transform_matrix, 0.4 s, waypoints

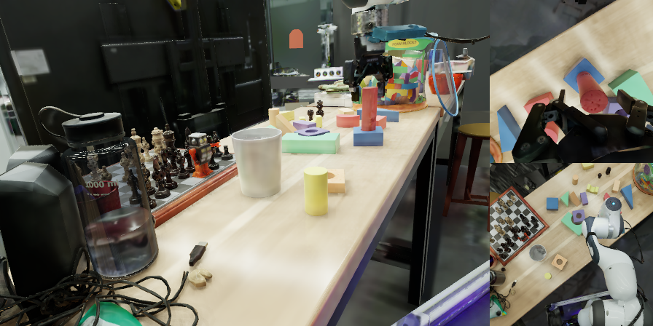R 480 -134 121, -1 0 -100, 6 100 0, 88. Camera -102 564 263, 84 -44 -32, -49 -86 -11
matrix: -0.998 0.061 -0.012 0.480 0.061 0.998 0.005 -0.134 0.012 0.004 -1.000 0.121; gripper: 0.088

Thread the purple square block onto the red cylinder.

matrix: -0.930 0.355 -0.093 0.490 0.353 0.935 0.038 -0.128 0.101 0.002 -0.995 0.181
